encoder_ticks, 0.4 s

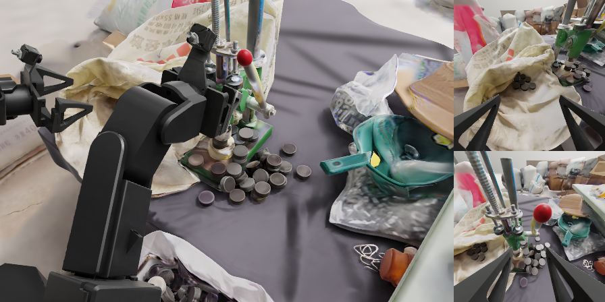R joints -42 14 38 -93 -27 -22 53, 598 -60 287, 86 30 -40, 32 -95 -1, 54. L joints -1 -6 1 113 6 0 -43, 446 227 170, 94 -2 -35, -3 -100 -1, 99. Camera 321 -427 665, 41 52 -75, 79 -61 0
1571,2208,2479,986,1741,1797,2653,54,2039,1978,2061,3336,2120,2043,1559,99

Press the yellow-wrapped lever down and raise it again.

1507,2202,2464,999,1739,1796,2671,54,2039,1978,2061,3336,2120,2043,1559,99
